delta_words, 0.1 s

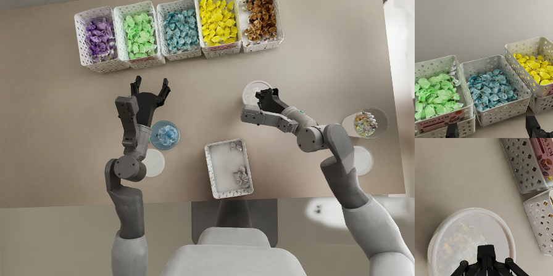R 75 771 147, -47 69 55, 21 -52 83, 0. L -231 669 172, 12 27 96, 99 -2 -12, 72. Camera 860, -11 99 2, 99 11 0

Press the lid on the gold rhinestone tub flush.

R right 2 down 6 near 5 tipnear 1
